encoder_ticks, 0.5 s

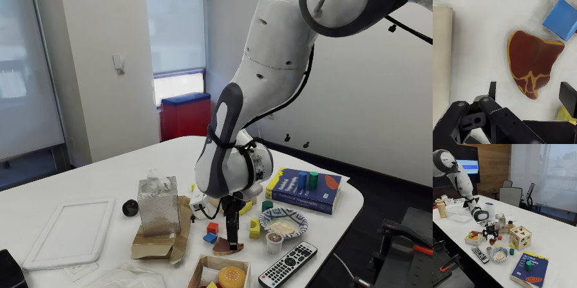R joints 17 54 -15 -111 32 159 121, 558 -13 40, -3 -1 -100, 57 -82 -1, 72. Camera 154 534 599, 60 -71 -36, -77 -64 -2
2243,2662,1877,780,2411,3855,3429,72

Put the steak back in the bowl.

2218,2710,1902,820,2426,3885,3425,72
